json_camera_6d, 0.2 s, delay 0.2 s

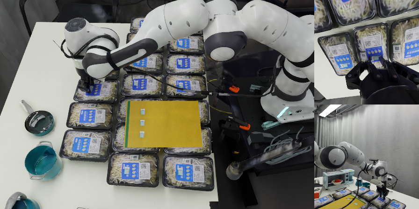R -285 -74 1179, -6 54 84, -22 81 -54, 40. Camera 1036, 0 -55 -84
{"arm": {"position": [-0.285, -0.074, 1.179], "rotation": [0.973, 0.221, -0.070, -0.223, 0.814, -0.536], "gripper": 0.040}}

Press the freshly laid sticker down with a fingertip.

{"arm": {"position": [-0.282, -0.100, 1.177], "rotation": [0.968, 0.238, -0.073, -0.240, 0.814, -0.529], "gripper": 0.041}}
